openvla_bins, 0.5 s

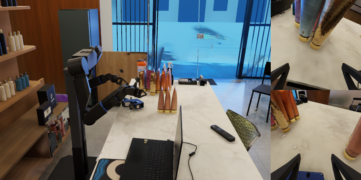R 58 23 1808, 79 17 59, 53 30 -80, 59. L -74 -53 2139, 92 38 5, 5 3 -100, 100. Camera 759, 0 -94 -34

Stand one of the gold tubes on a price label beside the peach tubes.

135 98 177 128 67 104 156 123 128 128 128 128 128 254
